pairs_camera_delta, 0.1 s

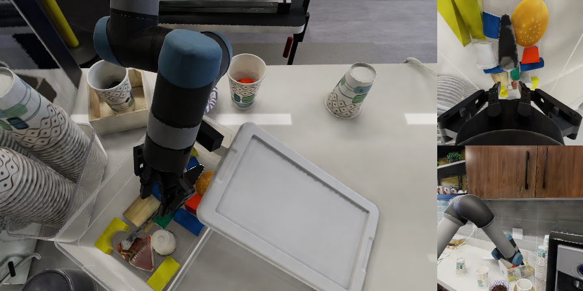R -117 101 519, -29 76 58, 72 57 -39, 43. Camera 579, -1 -45 -89

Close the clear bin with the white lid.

position x=+0 y=-4 z=-11 rotation rx=-0.3 ry=-0.2 rz=+0.1 grip=+1
